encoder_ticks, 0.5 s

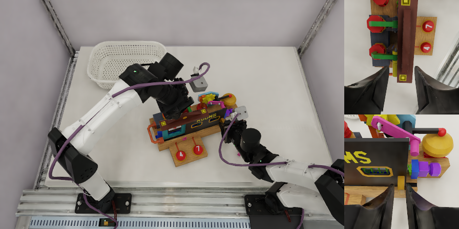R joints 39 65 11 42 17 5, 282 -137 102, 91 36 -22, 36 -93 -2, 20. L joints -43 92 101 -68 12 22, 249 45 247, 22 -50 -84, -93 -37 -2, 41. Camera -182 46 958, 50 1 -86, 1 -100 -1
2488,2792,2169,2528,2247,2105,20,1554,3100,3202,1269,2182,2303,41

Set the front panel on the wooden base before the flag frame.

2542,2814,2189,2514,2303,2115,20,1554,3100,3202,1269,2182,2303,41
